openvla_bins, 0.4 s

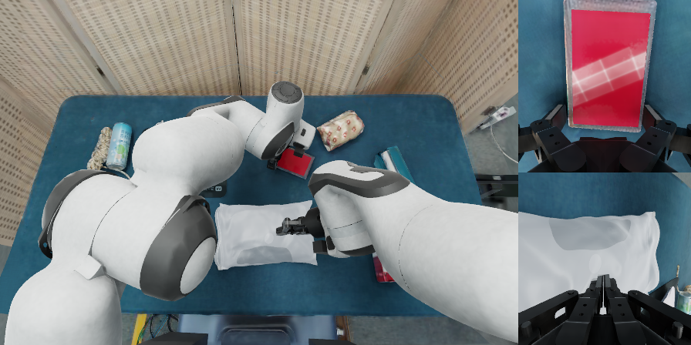R 64 159 793, -68 30 67, -74 -26 -63, 1. L 62 -58 943, 0 36 93, -38 86 -33, 85. Camera 854, -1 -39 -92

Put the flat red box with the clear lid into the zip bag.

128 128 128 128 128 128 1 128 128 128 128 129 128 255
